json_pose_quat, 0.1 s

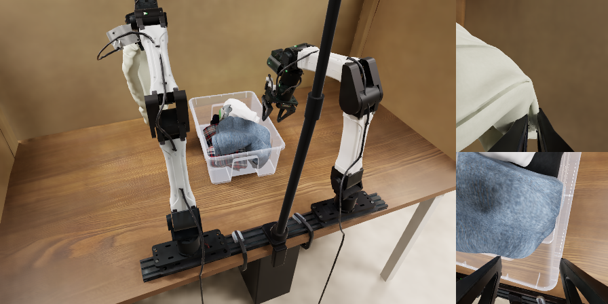R 316 -127 198, 8 28 -96, -5 -96 -29, 57. L 503 264 473, 88 16 -44, 39 26 88, 9. Camera -559 313 867, 72 -23 -65, -31 -95 0
{"right": {"position": [0.316, -0.127, 0.198], "rotation": [0.145, -0.988, 0.032, -0.035], "gripper": 0.057}, "left": {"position": [0.503, 0.264, 0.473], "rotation": [0.375, 0.480, 0.699, 0.375], "gripper": 0.009}}

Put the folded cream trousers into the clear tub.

{"right": {"position": [0.313, -0.184, 0.245], "rotation": [0.147, -0.981, 0.084, -0.089], "gripper": 0.071}, "left": {"position": [0.510, 0.215, 0.516], "rotation": [0.434, 0.481, 0.631, 0.427], "gripper": 0.000}}
